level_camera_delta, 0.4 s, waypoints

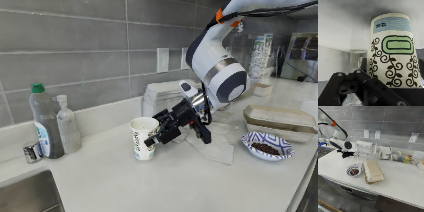R -37 277 451, -85 51 -15, 17 -1 -99, 79. Camera 345, 1 36 93, 100 -2 0

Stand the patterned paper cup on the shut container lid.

R498504501502501498500
